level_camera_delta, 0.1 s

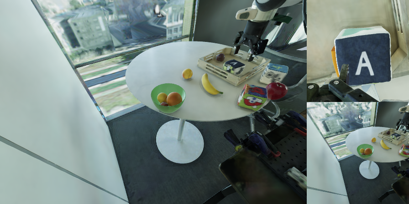R 430 321 597, 2 100 0, 30 -1 -96, 88. Camera 448, -6 71 70, 100 8 0

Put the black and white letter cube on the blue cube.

R490503513500489502500
